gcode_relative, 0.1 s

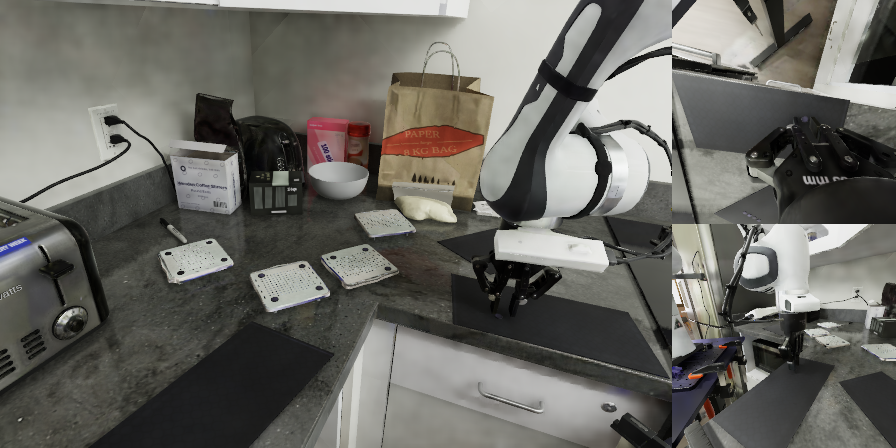R 450 -96 24, 0 -1 -100, 51 86 0, 26. Camera 42 357 447, 84 -30 -46, -33 -95 3

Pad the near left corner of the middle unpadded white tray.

G91 G1 X0.0 Y0.0 Z-0.9 A0.0 B0.0 C0.0 S25.1
